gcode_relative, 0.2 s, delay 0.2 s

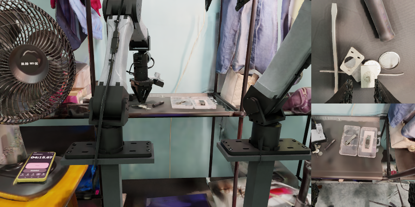R 222 -134 374, 69 2 -72, 2 -100 0, 94. L 405 122 36, 6 -1 -100, -89 -46 -4, 25. Camera -471 102 251, 97 -4 -25, -4 -100 0

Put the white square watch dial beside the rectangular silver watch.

T2 G91 G1 X-0.5 Y0.1 Z-1.4 A0.1 B0.3 C0.0 S25.2
